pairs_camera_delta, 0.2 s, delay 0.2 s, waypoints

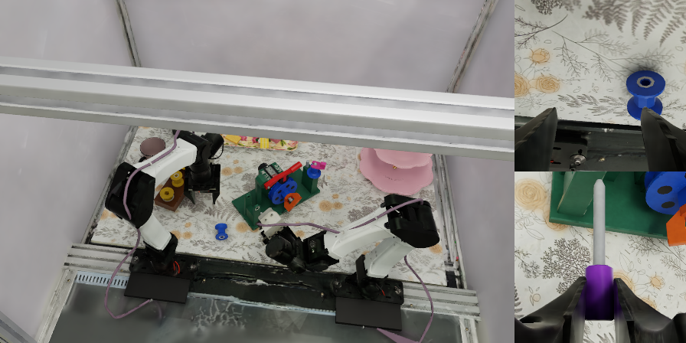R 54 176 1333, -39 -44 81, 78 -63 4, 18. L -164 85 1405, 2 50 86, 100 -2 0, 56. Camera 1262, 0 -62 -78

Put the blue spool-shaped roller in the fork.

R: position x=+0 y=-1 z=+0 rotation rx=-0.3 ry=+0.0 rz=-0.1 grip=-18 | L: position x=+40 y=+53 z=-29 rotation rx=-10.5 ry=-2.5 rz=-3.0 grip=+1
